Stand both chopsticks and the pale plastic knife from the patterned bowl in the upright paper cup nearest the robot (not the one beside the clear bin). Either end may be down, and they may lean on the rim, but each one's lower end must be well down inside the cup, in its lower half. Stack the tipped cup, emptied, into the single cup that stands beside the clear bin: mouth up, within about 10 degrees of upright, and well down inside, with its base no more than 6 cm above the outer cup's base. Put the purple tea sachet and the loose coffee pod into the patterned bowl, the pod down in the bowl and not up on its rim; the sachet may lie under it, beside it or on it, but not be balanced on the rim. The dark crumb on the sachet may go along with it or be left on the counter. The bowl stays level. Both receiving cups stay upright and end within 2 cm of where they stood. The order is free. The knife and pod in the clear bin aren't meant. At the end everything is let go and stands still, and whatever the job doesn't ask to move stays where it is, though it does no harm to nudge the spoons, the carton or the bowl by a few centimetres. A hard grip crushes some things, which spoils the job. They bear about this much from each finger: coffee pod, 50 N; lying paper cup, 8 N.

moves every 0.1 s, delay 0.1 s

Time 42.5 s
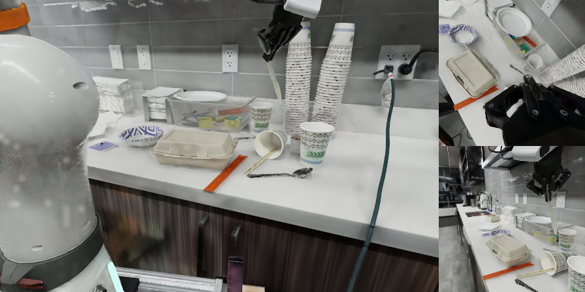C523 R541512427480574564585480549009e454432324

R574519487496514514491
R558518493496510512491
R535515500496506510491
R519511504496503508491
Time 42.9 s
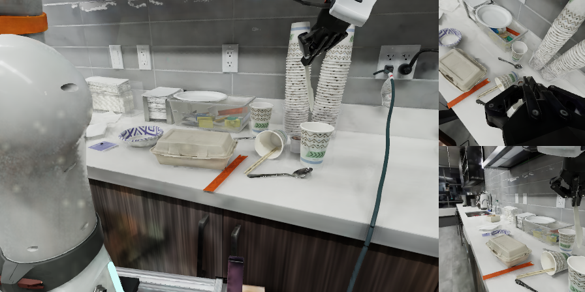C523 R558514422482572567591486539009e463434331

R510509504496502507491
R505507503496502506491
R504507502496502506491
R503508501497501506491
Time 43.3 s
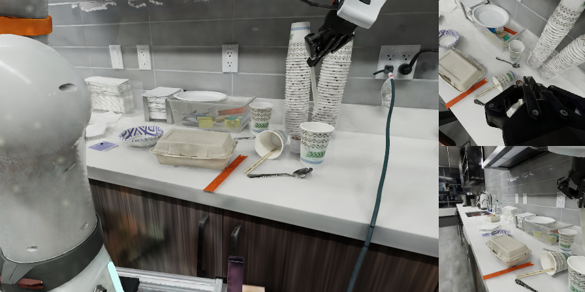C523 R561515423482572567592488538009e466436334

R503509501497501504491
R504508500497501503491
R503505499
R501501499
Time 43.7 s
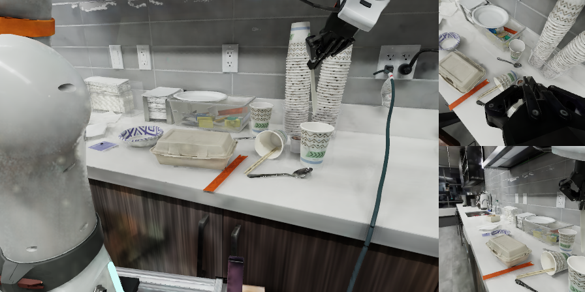C523 R562517424479572566593493537009e468436335

R500499498
R498499498
R498499498
R497500498
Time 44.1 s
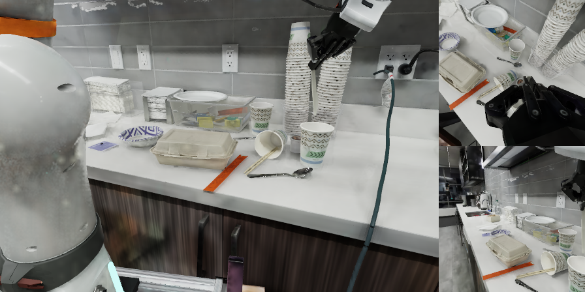C523 R563517424479573565593494537009e469437336

R497499498
R497499499
R497499499
R497498499
R497499499
R497499499
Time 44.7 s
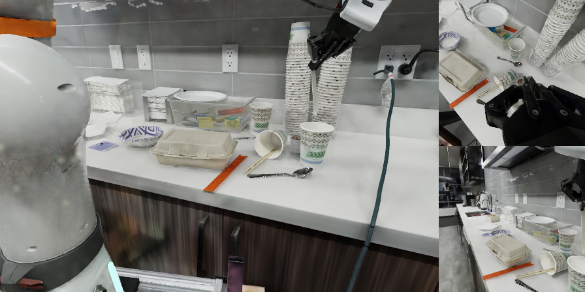C523 R563517423479573565593494537009e469437336

R497500500
R498501500
R498501500
hold
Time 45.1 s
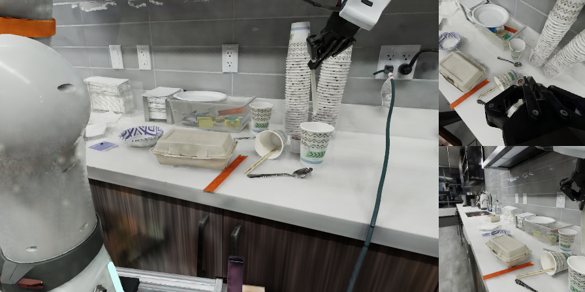C523 R562516423479573565593494537009e469437336

hold
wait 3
R502511500
R502521500
R502535501
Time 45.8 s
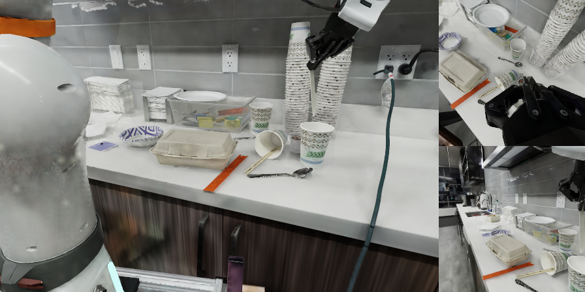C523 R561518423478573565593495537009e469437336

R504546502
R505553504
R507556505502499498491
R508555506503499498491
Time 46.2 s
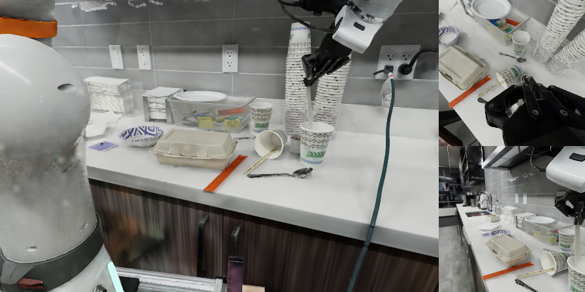C523 R560529422478574563593496537009e470438337

R509552506503500498491
R509542506503500498491
R509534505503500498491
R509526505503500498491
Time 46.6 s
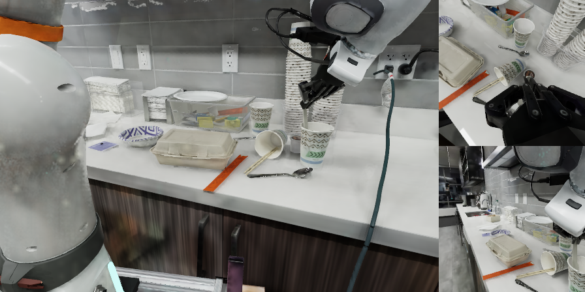C523 R560543422478574563593496537009e474440342

R509522505503500497491
R509515505503500497491
R509510505502500498491
R509506504502500498524
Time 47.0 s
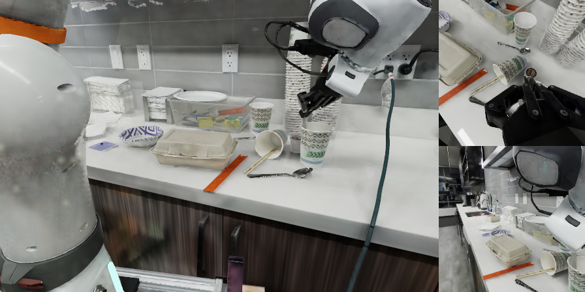C523 R560549422478574563593496538009e476441344

R509505504503500498524
R509504504503500498523
R509504504503500498514
R508505504502500498505
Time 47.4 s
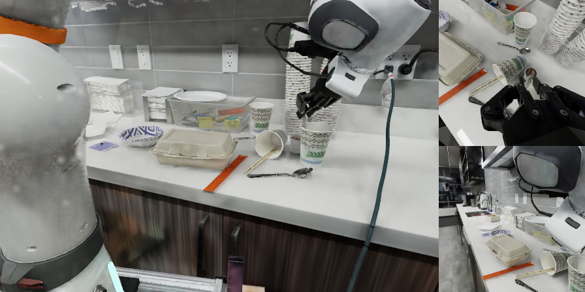C523 R560549422478574564593495537031e477442344

R507504503
R505502503
R503500503
R502499502
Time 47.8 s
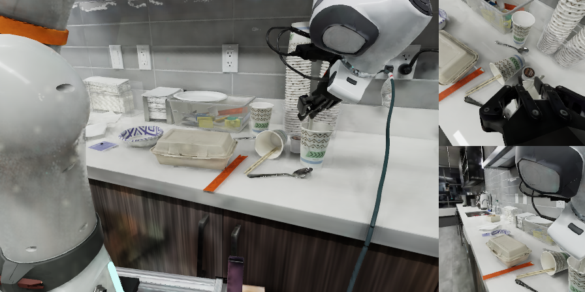C523 R562550423479573565592494537033e478443345

hold
hold
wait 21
R499486499499501500500
R498473499
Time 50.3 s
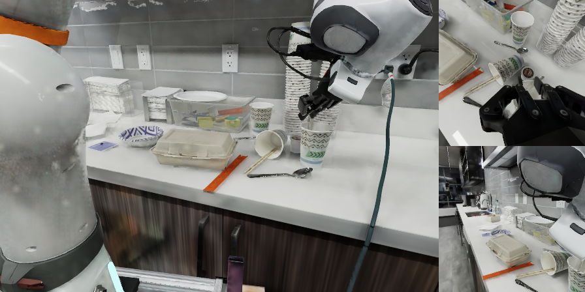C523 R562550423479573565592493537033e478442345

R488468496492509501500
R478468493486516503500
R467479491480522503500
R459489490478525503500
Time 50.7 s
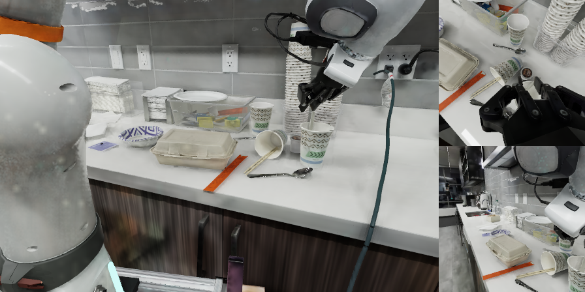C523 R561543423483577561596498528033e473440341

R457497488477526503500
R458500487477527504500
R460502486477527504500
R463502486477528503500
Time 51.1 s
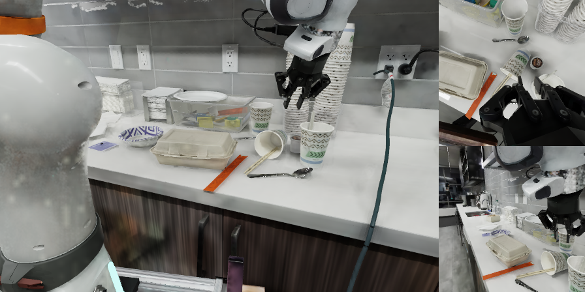C523 R549543421493590543600507501033e462435335

R464506487477528502500
R465509488477528502500
R465521488478527502500
R464531488477527503500
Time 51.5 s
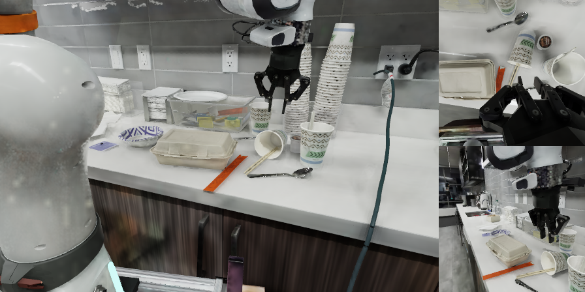C523 R539546417498598521595508471033e458433332

R470548489480523503500
R477561491485517506500
R489550495489510504500
R498532498491508499500
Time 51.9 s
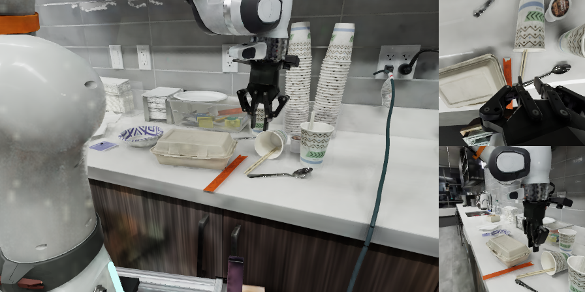C523 R528558414495600503586506449033e458434336

R502523502494507496500e484508540
R501520506495507496500e474510546
R501514509496506495500e474509541
R503510509497504495500e475508536
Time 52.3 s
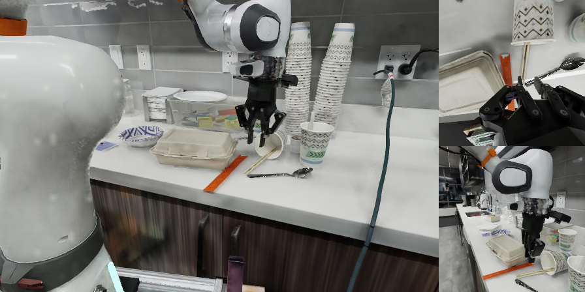C523 R526567411492600498583506445033e460436343

R507505508497502494500e478506529
R509500508499501494500
R510498506500500496500
R510496505501500497500
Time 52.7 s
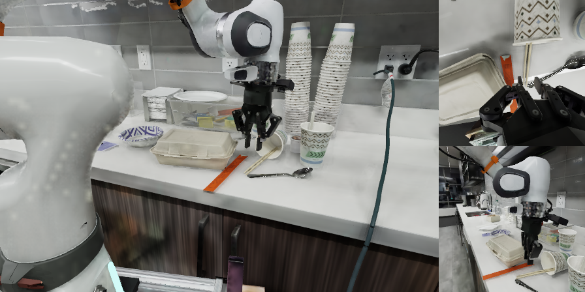C523 R525570412494600495582502442033e455437349

R509496505
R508496506
R505497506
R503498505
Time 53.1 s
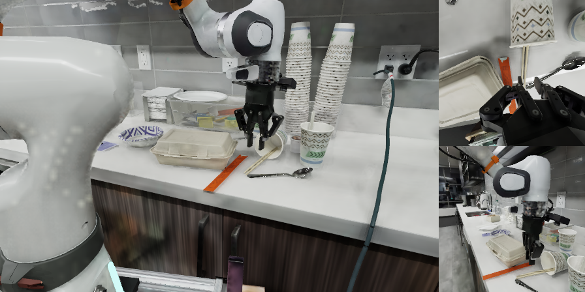C523 R527569413496600496581501441033e455437349

R502500502
hold
hold
hold
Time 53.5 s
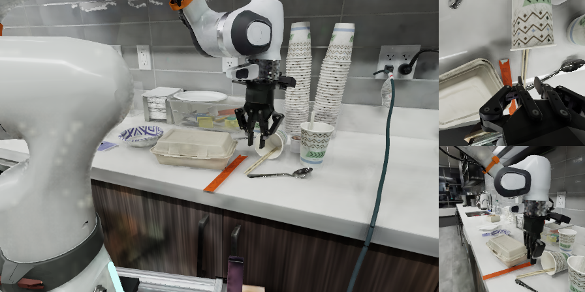C523 R527569414497600496581500442033e454438350

hold
hold
hold
R500503501504500498500
R501507502508500495500
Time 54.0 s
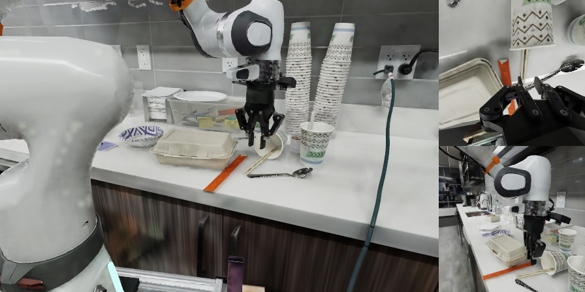C523 R528569414497600496582500442033e454438351

R500513502512500492500
R496516501515500491500e499495487
R492517501517500491500e498496489
R490517501518499491500
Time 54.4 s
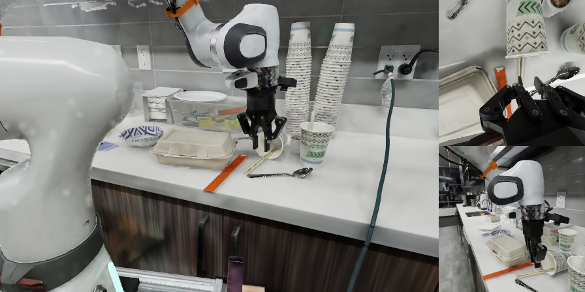C523 R531573415509599509581498442033e453438351

R491517500515499492500
R492516499513499493500
R494516499509499496500
R497517499506499497500
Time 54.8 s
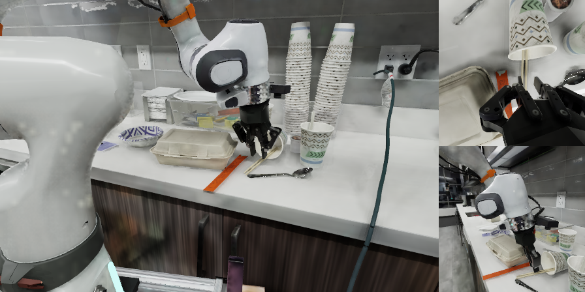C523 R530577416517596522581499442033e453438352

R499512500503499498500
R500507501
R500502504
R500500505
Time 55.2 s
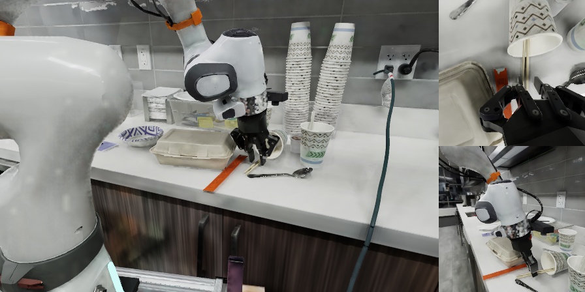C523 R529581414519595525581499442033e454439354

R500499504
R500499504
R500499503
hold
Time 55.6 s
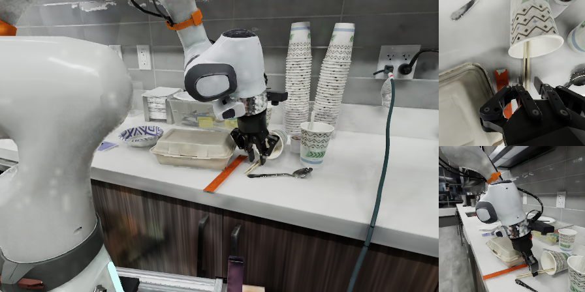C523 R529581415519595526582499442033e455439355

hold
hold
hold
hold
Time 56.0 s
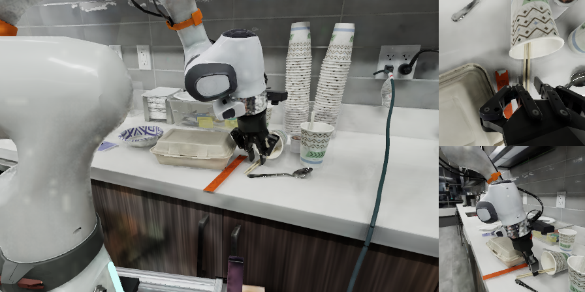C523 R529581416519595526582500442033e455440355

R499502499
R499505499
R500507499
R501508499
R502509500
R502509500
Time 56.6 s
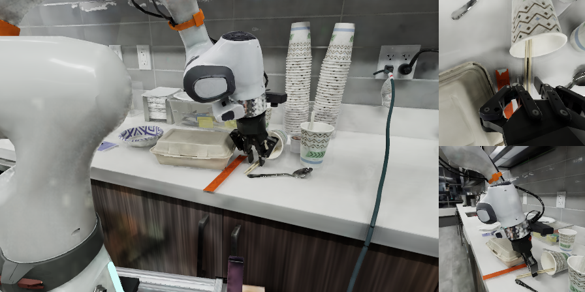C523 R529583415518595527582500442033e455440356

R502509501
R500500500
R500500500500500500500
hold
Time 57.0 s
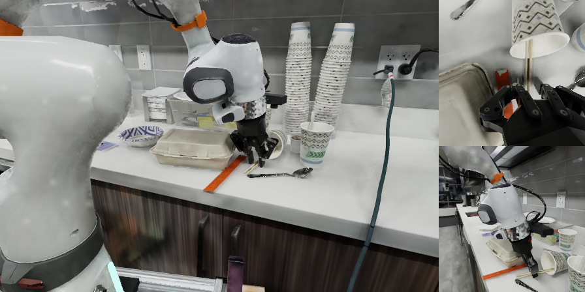C523 R529583416519594527582500442033e456441357

hold
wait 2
R500499499500500500467
R500499499500500500467
R499500499500500500470
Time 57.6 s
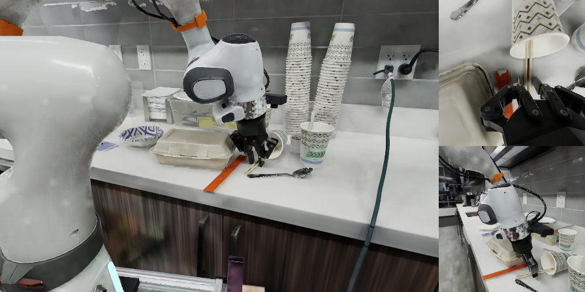C523 R529583416519594527582500442025e456441357

R499500499500500500480
R499500498500500500489
R499500498500500500492
R499500498500500500492
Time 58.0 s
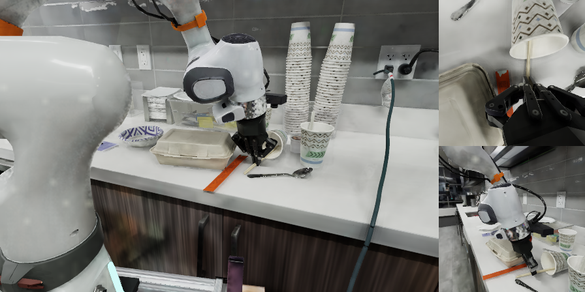C523 R529583416519594527582500442008e456441357

R499500499500500500492
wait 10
R501493497499497502492
R503485494498495503492
R503478493496493505492
R502473495496494507492
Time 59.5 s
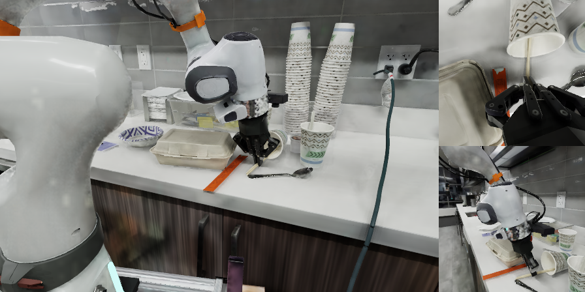C523 R531581414518595524584498446008e456439354

R499470495494495510492
R498470495492496511492
R499467494488496512492
R503462494484496513492
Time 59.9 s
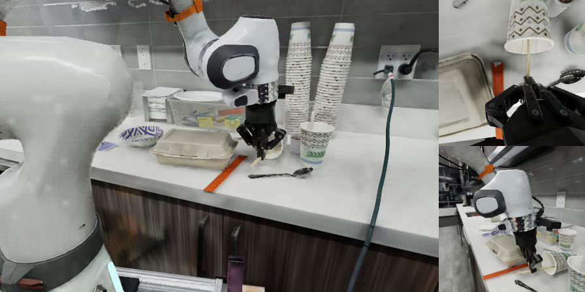C523 R530575410507598516588502453008e457436345

R507458494480496513492
R512456493478496512492
R514456491475497511492
R516458489473497509492
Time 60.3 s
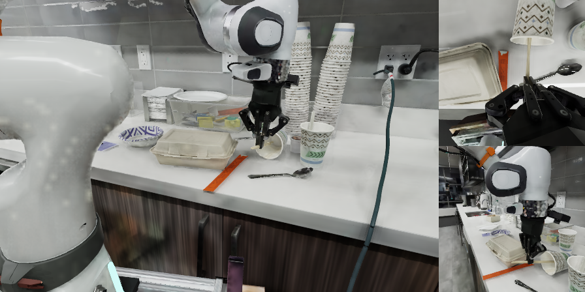C523 R528565409490600502590510458008e458435342

R517462485470497508492
R517465483468497507492e487528572
R517467484467496507492e491535577
R517469486467495507492
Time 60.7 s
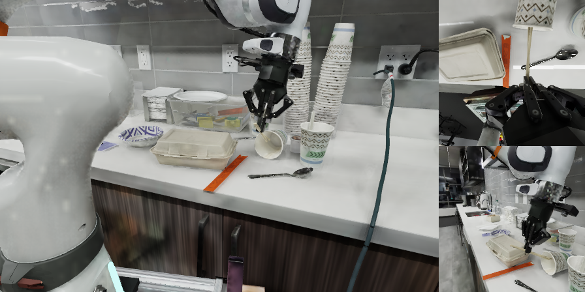C523 R528554404477595479590513458008e457439351

R524466491470488504492
R531464494472481503492
R539462497476474500492
R543460500480470498492
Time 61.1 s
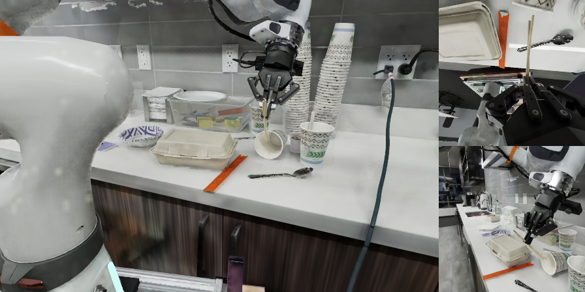C523 R531544401475585454594510468008e455446366

R544459503483468497492
R543457505485467497492
R541457507486467498492
R539457508487467498492
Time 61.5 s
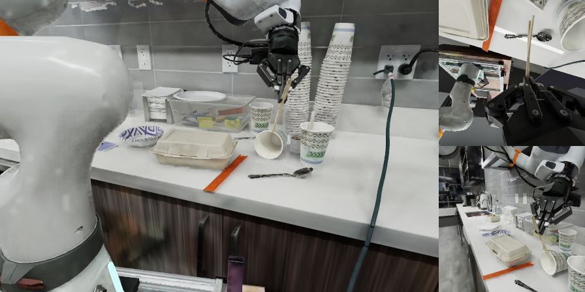C523 R541533402494579439600507500008e455450371

R537458511488467497492
R537459514489466497492
R539462516490465497492
R541464517491465497492
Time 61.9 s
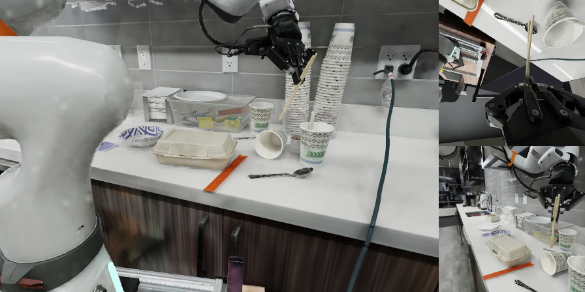C523 R552522406520571433592510537008e453449371

R546470516491466498493
R550477514492467498492
R558489509492470498492
R564498506493473499493
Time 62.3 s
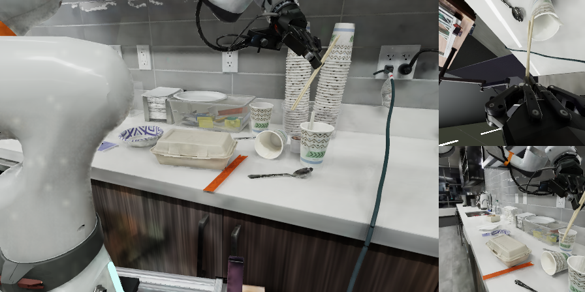C523 R564515410540567437577512562008e453448369

R558503503494479499493
R550503502495483498493
R533501504495489497493
R519499506496493497493
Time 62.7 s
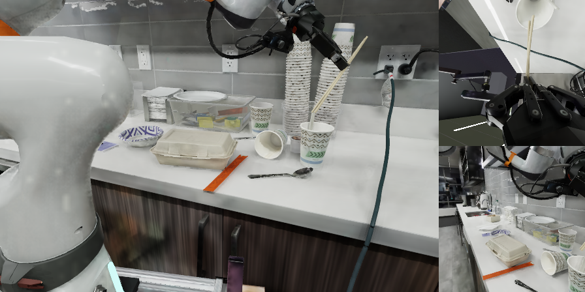C523 R579517410551566445563515576008e456448368

R510498507496496497493
R508496507497497496493
R509496506497498496493
R509495504497498496493
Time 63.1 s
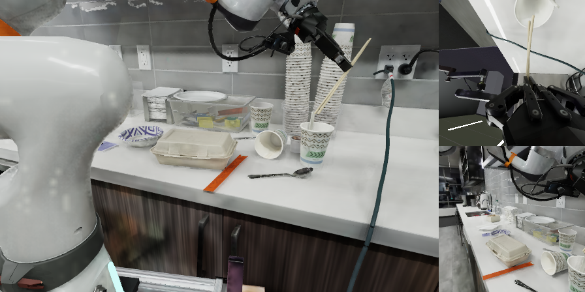C523 R580517410553565446560516578008e456448368

R508496503498499497493
R507497503499500497493
R505497503
R503498502
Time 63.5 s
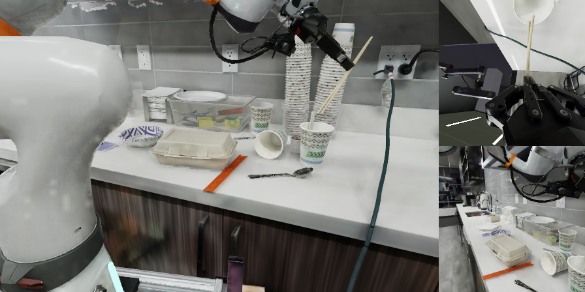C523 R582517411555563446558517579008e457448369

R501499502
hold
hold
hold
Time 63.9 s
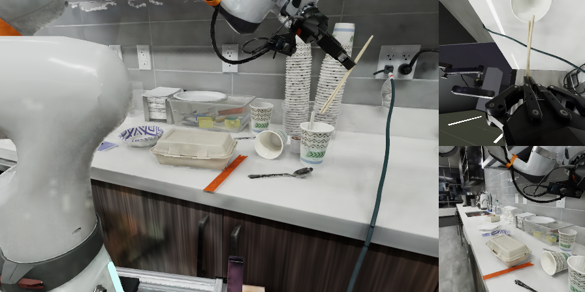C523 R583516412556562445559516579008e457449370

R499500499
R499500499
R499500499
R499500499
R498500499
R498500499
R498500499
hold
R498500499
hold
R498500499
R496512499
R494524498498500500493
R492539498
R491550499497499499493
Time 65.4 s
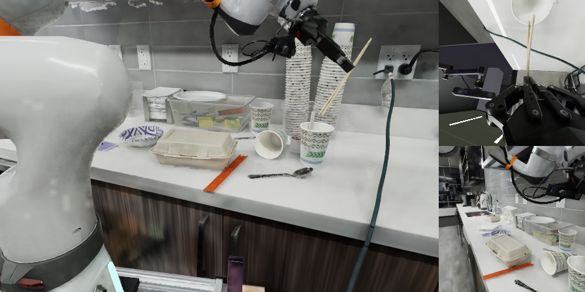C523 R582519411555562445560517578007e457449370

R492556500497498499493
R493557501497497498493
R494554500497497498493
R495549500497497498493
